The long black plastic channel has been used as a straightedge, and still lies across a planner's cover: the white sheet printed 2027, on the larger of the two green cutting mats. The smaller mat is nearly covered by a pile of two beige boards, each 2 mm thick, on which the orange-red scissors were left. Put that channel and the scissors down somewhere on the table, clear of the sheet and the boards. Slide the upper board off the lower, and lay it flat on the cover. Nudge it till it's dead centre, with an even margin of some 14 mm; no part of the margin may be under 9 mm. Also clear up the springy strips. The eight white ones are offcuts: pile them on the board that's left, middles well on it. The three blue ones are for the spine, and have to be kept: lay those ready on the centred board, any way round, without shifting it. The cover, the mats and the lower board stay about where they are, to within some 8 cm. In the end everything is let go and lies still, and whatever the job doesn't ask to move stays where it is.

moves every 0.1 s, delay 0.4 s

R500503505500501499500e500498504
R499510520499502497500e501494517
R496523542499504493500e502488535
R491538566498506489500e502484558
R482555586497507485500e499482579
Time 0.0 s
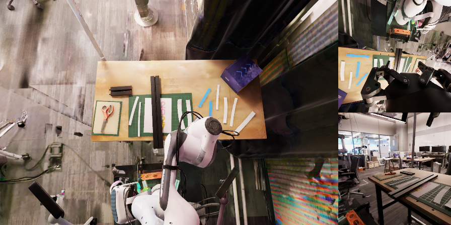C576 R512749271467594492408466482087e496683163

R474570598497507483500e495484597
R466582602498506482500e488491609
R458591599499505482500e482500613
R470566570499504487500e484504583
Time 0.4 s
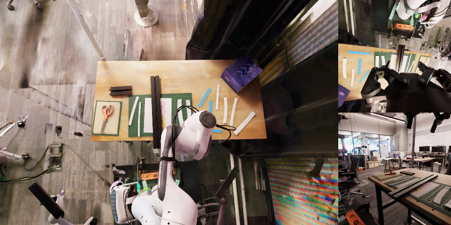C576 R509758286474596495405473486087e495680175

R466567563501503489500e482511578
R463566557503503490500e480516571
R457569553505503491500e478520566
R458565543504502493500e478521559
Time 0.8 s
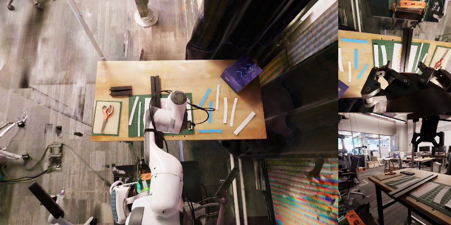C576 R498780310488599495401487490087e493678197

R469549531503501495500e482518544
R486526520502501496500e489511526
R499508513502502497500
R505497509502502498500
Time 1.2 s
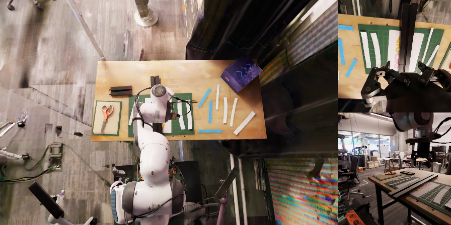C576 R484801325496600498400496491087e487681218

R505493506502502499500
R504494504
R503496502
R502497501
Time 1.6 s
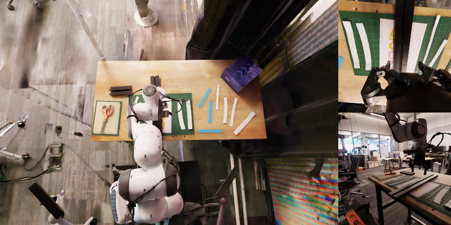C576 R477812330499600498400499491087e482686228

R501497500
R500498500
R500498499
hold
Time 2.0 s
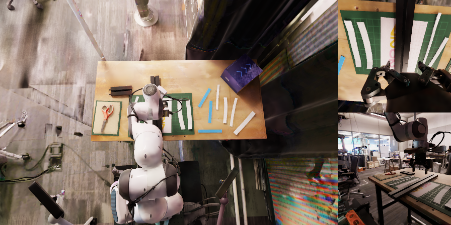C576 R478811331499600499400499492087e483686228

hold
hold
hold
R500501498
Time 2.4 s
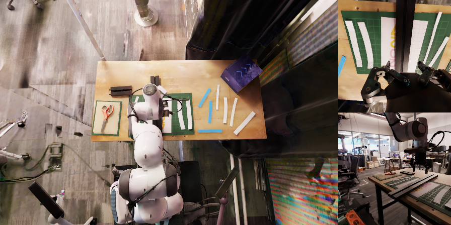C576 R479810331500600500400500493087e483686228

R500501498
R500501498
R500511498500499500500
R500521498500498500500
R500531499
R500536501500497500500
R500536503500496500500
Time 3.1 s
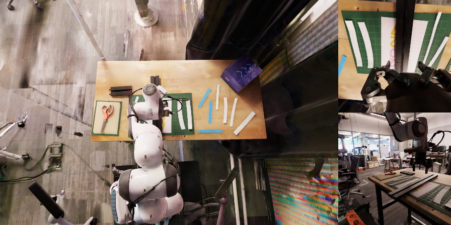C576 R478810331500600500400500493087e483686228

R500528504500496500500
R499523504500496501500
R499519504500496501500
R498517504499497501500
